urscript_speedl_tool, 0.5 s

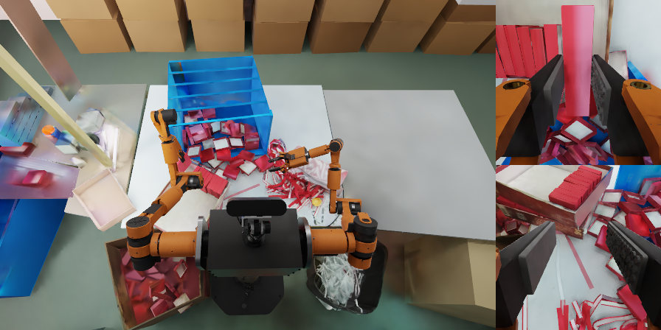R 143 1166 603, -82 57 -1, -1 0 100, 44. L -329 1208 660, 14 99 -8, -84 16 52, 21. Camera 1507, 2 89 46, 100 -2 0

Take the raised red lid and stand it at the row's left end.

speedl(in_tool([0.000, 0.000, 0.000, 0.00, 0.00, 0.00]), a=5) # right
rq_move(92) # right
speedl(in_tool([-0.015, -0.007, 0.173, 0.00, 0.00, 0.00]), a=5) # left
rq_move(190) # left
